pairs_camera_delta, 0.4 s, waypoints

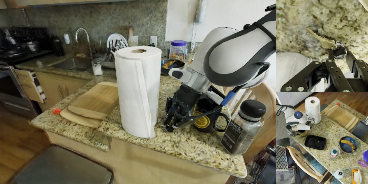R 115 125 495, -35 85 38, 31 49 -81, 28. Camera 388, -3 -85 -52

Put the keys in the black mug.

position x=+17 y=-33 z=+12 rotation rx=+0.0 ry=+0.1 rz=+0.6 grip=-17
